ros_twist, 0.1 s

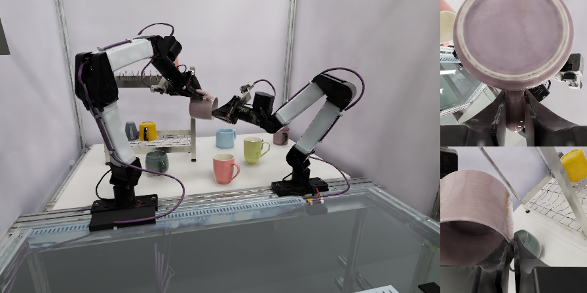R 234 -36 254, 65 73 21, 68 -44 -59, 5. L 190 32 327, 30 -60 -74, 62 -46 63, 16. Camera -824 188 469, 92 -22 -31, -23 -97 0

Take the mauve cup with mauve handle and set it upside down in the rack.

right_twist: {linear: {x: -0.012, y: -0.054, z: -0.001}, angular: {x: 0.04, y: -0.03, z: -0.04}}
right_gripper: {position: 0.028}
left_twist: {linear: {x: 0.011, y: 0.013, z: 0.011}, angular: {x: -0.04, y: -0.02, z: 0.00}}
left_gripper: {position: 0.000}
